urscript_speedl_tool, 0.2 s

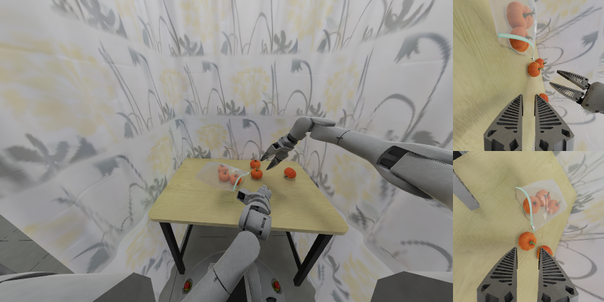R 245 447 678, -33 87 37, -40 -48 78, 58. L 197 503 509, 36 44 82, 27 -89 36, 31. Base. Camera 593, 0 46 89, 100 1 0

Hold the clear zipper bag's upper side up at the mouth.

speedl(in_tool([0.000, 0.000, 0.000, 0.00, 0.00, 0.00]), a=5) # right
rq_move(130) # right
speedl(in_tool([0.000, 0.000, 0.000, 0.00, 0.00, 0.00]), a=5) # left
rq_move(187) # left
set_base([0.048, 0.008, 0.00])
